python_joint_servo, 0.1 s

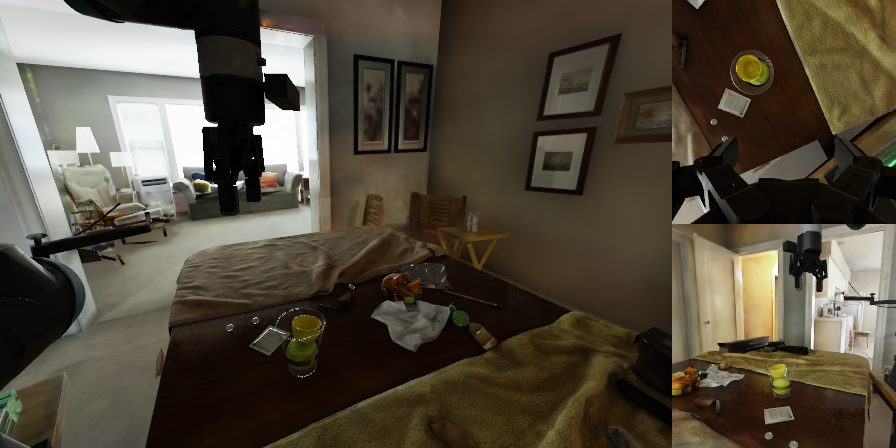R joints -205 -116 116 -89 -90 18, 329 -6 362, -2 0 -100, -68 -74 1, 85. Camera 191 -365 435, 63 72 -28, 75 -66 0
arm.servo_j([-3.576, -2.023, 2.024, -1.550, -1.575, 0.310])
arm.gripper.move(0.085)

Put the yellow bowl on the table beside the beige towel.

arm.servo_j([-3.560, -1.959, 2.082, -1.684, -1.569, 0.472])
